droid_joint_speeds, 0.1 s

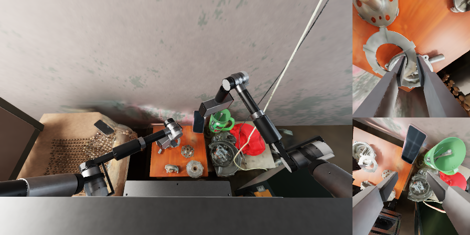R joints 136 -83 -122 -70 27 100 5, 602 -181 252, 13 5 -99, 39 -92 0, 46. L joints -108 -106 149 -56 -4 78 79, 505 48 74, 4 3 -100, -67 74 -1, 17. Torso joints 231. Base. Camera 146 0 978, 52 1 -85, 0 -100 -1

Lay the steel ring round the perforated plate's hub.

[0.00, 0.00, 0.00, 0.00, 0.00, 0.00, 0.00, 0.43, 0.06, -0.49, 0.06, 0.59, 0.06, -0.37, 0.62, 1.00, 0.000, 0.000, 0.000, 0.00]
